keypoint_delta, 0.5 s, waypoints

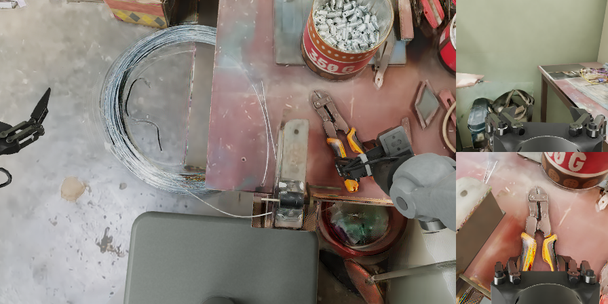R 241 1091 207, -17 93 34, 89 -1 45, 63. L -326 863 276, 33 26 91, 94 -2 -33, 89. Camera 1109, 0 98 19, 100 0 0

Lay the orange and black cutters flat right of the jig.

R500501501484499492515499508
